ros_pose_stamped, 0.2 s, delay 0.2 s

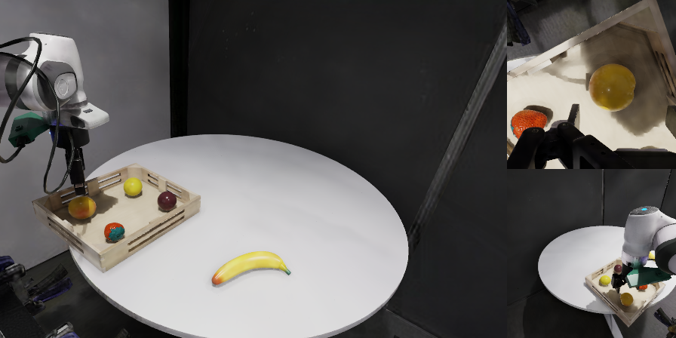R 408 213 95, 0 -2 -100, 43 90 -2, 80. Camera 107 -479 532, 75 48 -46, 58 -80 12
pose: {position: {x: 0.4080, y: 0.2132, z: 0.0950}, orientation: {x: 0.221, y: 0.975, z: -0.009, w: 0.004}}
gripper: {position: 0.0802}

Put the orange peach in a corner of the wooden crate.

pose: {position: {x: 0.4026, y: 0.2102, z: 0.1600}, orientation: {x: 0.213, y: 0.977, z: 0.000, w: 0.001}}
gripper: {position: 0.0805}
